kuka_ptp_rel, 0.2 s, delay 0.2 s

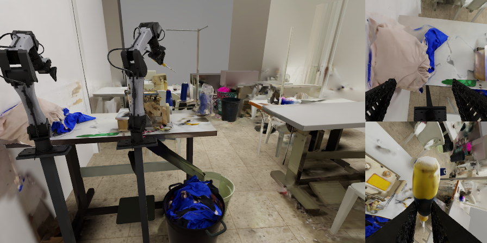R joints -31 96 135 -86 -3 -67, 324 -396 416, 62 -29 -73, 39 -69 61, 24. L joints 12 76 100 -83 7 10, 279 259 329, 51 -2 -86, -1 -100 1, 94. Camera -947 -256 466, 92 -21 -34, -22 -98 0

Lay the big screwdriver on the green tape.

R: PTP_REL {A1 8.84, A2 1.00, A3 3.92, A4 -1.74, A5 1.77, A6 -4.92}
R: GRIP(0.0)
